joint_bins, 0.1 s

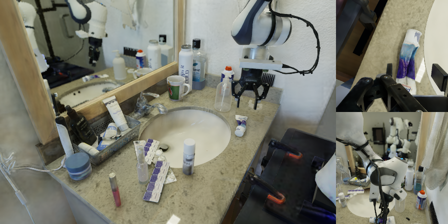R joints -25 8 -7 -145 16 136 17, 342 -176 98, -14 30 -94, 90 44 1, 60. Camera 127 571 511, 54 -66 -52, -78 -63 -1

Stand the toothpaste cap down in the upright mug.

129 128 127 128 128 128 128 174
